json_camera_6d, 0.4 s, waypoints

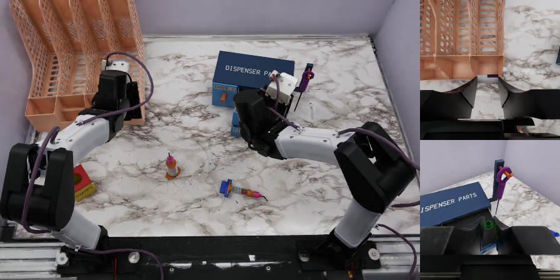R 198 -108 960, 55 -63 55, 83 47 -29, 24. L -243 -96 1001, -8 -38 92, 100 -8 5, 50. Camera 917, 1 -50 -87
{"right": {"position": [0.198, -0.108, 0.960], "rotation": [0.072, -0.622, -0.780, 0.834, 0.466, -0.294], "gripper": 0.024}, "left": {"position": [-0.243, -0.096, 1.001], "rotation": [-0.053, -0.921, -0.386, 0.996, -0.078, 0.050], "gripper": 0.050}}

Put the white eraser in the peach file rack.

{"right": {"position": [0.198, -0.119, 0.943], "rotation": [0.093, -0.603, -0.792, 0.835, 0.481, -0.268], "gripper": 0.023}, "left": {"position": [-0.243, -0.096, 1.001], "rotation": [-0.053, -0.921, -0.385, 0.996, -0.078, 0.050], "gripper": 0.009}}
